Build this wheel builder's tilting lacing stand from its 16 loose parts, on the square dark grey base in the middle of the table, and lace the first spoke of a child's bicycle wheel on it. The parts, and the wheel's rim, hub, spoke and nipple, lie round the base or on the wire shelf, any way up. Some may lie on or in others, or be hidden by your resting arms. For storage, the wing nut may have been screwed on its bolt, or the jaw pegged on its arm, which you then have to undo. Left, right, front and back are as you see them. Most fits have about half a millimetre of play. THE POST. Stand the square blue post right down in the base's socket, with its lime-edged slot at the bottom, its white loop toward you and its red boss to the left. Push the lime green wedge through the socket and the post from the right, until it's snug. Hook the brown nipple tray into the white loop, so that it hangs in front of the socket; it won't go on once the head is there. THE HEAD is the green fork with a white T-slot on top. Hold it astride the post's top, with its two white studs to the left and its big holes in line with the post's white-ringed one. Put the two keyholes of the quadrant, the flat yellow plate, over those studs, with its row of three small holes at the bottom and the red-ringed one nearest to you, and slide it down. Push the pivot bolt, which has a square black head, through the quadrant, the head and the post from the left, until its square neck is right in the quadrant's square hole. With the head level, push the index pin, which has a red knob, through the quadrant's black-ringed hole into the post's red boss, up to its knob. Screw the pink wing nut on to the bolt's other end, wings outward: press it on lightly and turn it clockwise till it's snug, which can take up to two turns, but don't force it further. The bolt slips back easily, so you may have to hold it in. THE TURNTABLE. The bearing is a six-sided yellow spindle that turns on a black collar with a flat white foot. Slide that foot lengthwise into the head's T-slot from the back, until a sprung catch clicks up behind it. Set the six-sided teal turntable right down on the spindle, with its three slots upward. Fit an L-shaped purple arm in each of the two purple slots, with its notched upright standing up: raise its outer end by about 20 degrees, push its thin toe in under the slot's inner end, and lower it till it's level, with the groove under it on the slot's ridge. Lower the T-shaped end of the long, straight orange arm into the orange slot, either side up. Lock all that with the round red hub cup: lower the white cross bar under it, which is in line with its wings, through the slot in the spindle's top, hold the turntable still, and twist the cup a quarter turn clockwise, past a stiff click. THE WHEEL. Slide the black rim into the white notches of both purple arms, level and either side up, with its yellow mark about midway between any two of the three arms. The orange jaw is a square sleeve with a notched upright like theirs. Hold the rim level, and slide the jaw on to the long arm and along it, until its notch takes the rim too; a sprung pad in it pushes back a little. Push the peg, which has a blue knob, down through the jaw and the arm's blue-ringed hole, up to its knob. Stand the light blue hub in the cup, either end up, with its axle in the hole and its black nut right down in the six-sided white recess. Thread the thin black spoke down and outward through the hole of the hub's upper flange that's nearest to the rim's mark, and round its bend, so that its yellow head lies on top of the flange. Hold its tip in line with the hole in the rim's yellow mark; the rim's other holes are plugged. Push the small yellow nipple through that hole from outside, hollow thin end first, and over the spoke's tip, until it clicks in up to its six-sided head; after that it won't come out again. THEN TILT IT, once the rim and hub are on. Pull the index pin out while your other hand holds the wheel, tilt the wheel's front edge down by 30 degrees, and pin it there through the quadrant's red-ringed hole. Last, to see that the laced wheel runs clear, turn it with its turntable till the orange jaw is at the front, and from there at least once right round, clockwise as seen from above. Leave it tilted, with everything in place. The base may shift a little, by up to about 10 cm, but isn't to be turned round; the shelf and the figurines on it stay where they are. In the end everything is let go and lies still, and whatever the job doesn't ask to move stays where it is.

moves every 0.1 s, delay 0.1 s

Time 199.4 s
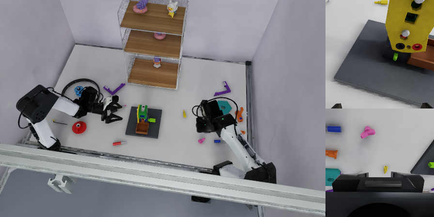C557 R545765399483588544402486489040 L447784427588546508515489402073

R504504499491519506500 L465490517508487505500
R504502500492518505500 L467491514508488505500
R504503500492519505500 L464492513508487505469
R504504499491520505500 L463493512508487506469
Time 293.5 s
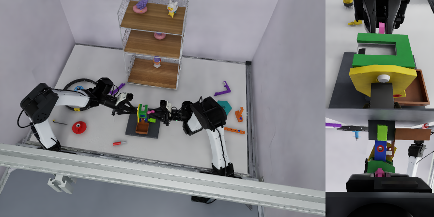C557 R484773421401500510490499401016 L466773423587549488489496401020

R500500500444499506490
R500500500442499507490
R498500500441499507490
R498500500441499507490
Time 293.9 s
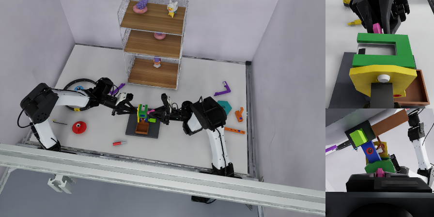C557 R484772421400500510491452413017 L466773423587549488489496401020

R496500501441499507490
R495500501441500507490
R494500501441500507490
R494500501441500507490
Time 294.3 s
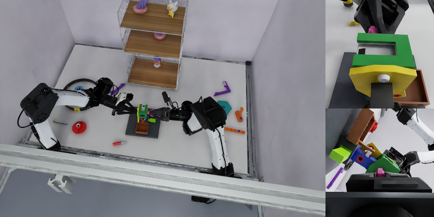C557 R484772421400500510495414450017 L466773423587549488489496401020

R495500501441499507490
R495500501441499507490
R495500501441499507490
R495500501442499507490
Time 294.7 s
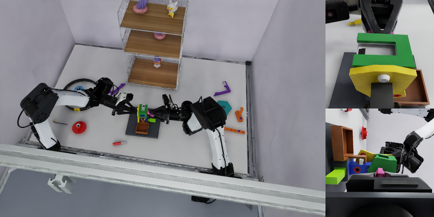C557 R484772421400500510500400501017 L466773423587549488489496401020

R495500501457500505490
R495499501472500503490
R495499501485500502490
R495499501492500501490
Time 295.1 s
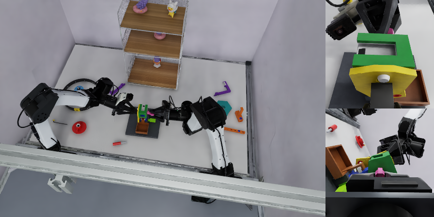C557 R484773421400500510504408540017 L466773423587549488489496401020

R500500500500500500490
R500500500500500500490
hold
hold
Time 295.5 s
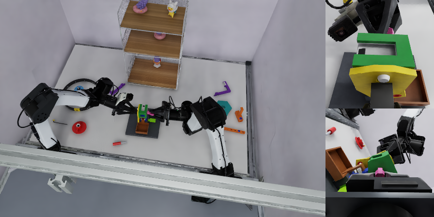C557 R484773421400500510504409542017 L466773423587549488489496401020

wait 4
R502500500
R503500499
R505500499
R506500499
R506500499
R505500498
R505500498
R505500498
R505500498
R504500498
R504500498
R504500498
R503500498
R503500499
R500500499
R498500499
R498500499
R498500500
R498500499
R498500499
R498500499
R498500499
R498500499
R498500499
R498500499
R498500499
R498500499
hold
hold
hold
R500500500
R500500500500500500540
R500500500500500500540
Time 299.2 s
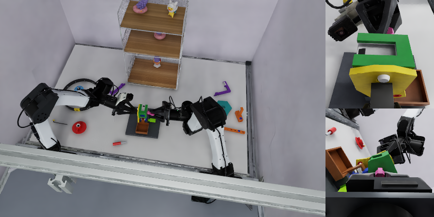C557 R484773421400500510504409541019 L466773423587549488489496401020

R500500500500500500539
R500500500500500500507
hold
hold
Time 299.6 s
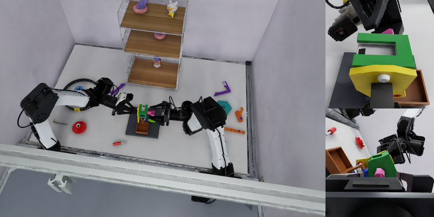C557 R484773421400500510504409541059 L466773423587549488489496401020

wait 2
R500500500523500497500
R500500500545501495500
R500500500564501493500
R500500500574501492500
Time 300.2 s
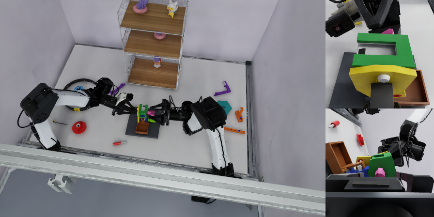C557 R484773421400500510502402522059 L466773423587549488489496401020

R500500500580501491500
R500500500583501491500
R500500500584501491500
R500500500584501491500
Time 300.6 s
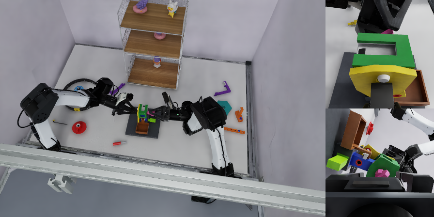C557 R484772421400500510495412452059 L466773423587549488489496401020

R500500500585501490500
R500500500585501490500
R500500500585501490500
R500500500584501490500
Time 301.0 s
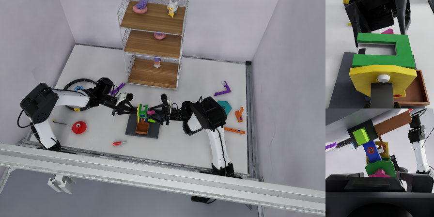C557 R484773421400500510491472404059 L466773423587549488489496401020

R500500500584501490500
R500500500584501490500
R500500500584501490500
R500500500583501491500
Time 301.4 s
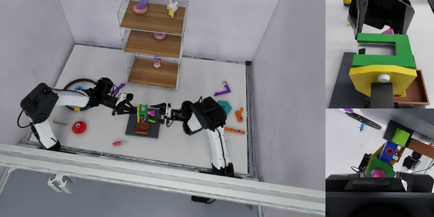C557 R484773421401500510492557419059 L466773423587549488489496401020

R500501500561501493500
R500500500538501496500
R500501500519500498500
R500501500509500499500
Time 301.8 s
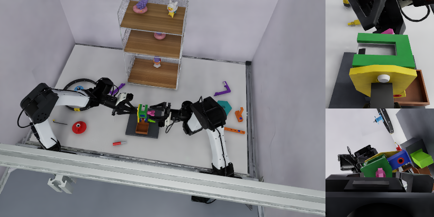C557 R484773421401499510495589454059 L466773423587549488489496401020

R500502500504500499500
R500502500
R500502500
R500502500
